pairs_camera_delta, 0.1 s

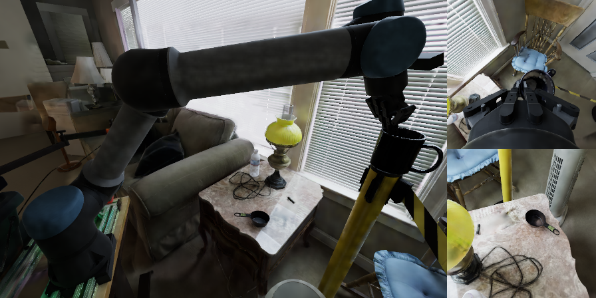R 437 -56 472, 45 81 38, -4 45 -89, 8. Camera 732, 0 -89 -45

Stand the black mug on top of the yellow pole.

position x=+0 y=+5 z=+2 rotation rx=+0.0 ry=-0.2 rz=+0.2 grip=-8
